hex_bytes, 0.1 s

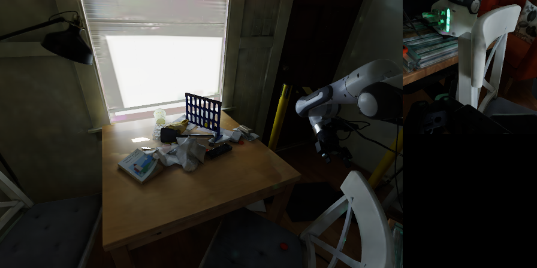R 581 518 623, -9 30 -95, -97 -23 2, 88. Camera 662, 1 52 85, 100 -2 0

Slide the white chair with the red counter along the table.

80080080080080080000D
